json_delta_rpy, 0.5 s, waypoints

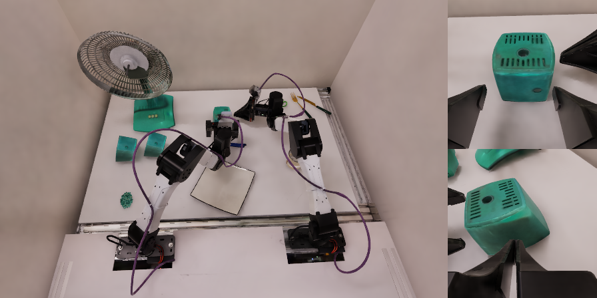R 583 -61 54, 26 96 -5, 95 -27 -17, 0. L 512 15 64, 100 -1 -7, -1 -100 -3, 81. Camera -210 42 964, 55 -3 -84, -5 -100 0

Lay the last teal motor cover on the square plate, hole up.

{"right": {"position": {"x": -4.6, "y": 5.8, "z": -3.7}, "rotation": {"roll": 0.2, "pitch": 1.1, "yaw": -0.7}}, "left": {"position": {"x": 18.2, "y": -3.5, "z": 0.9}, "rotation": {"roll": -1.4, "pitch": -0.4, "yaw": -0.5}, "grip": 1.00}}
